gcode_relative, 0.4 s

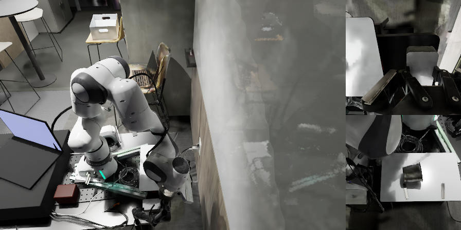R 313 -227 69, -24 2 -97, 1 -100 -3, 45. Camera 341 -699 1103, 4 73 -69, 100 -6 0

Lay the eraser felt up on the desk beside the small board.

G91 G1 X-0.7 Y1.5 Z-25.1 A0.3 B-0.1 C0.1 S4.3
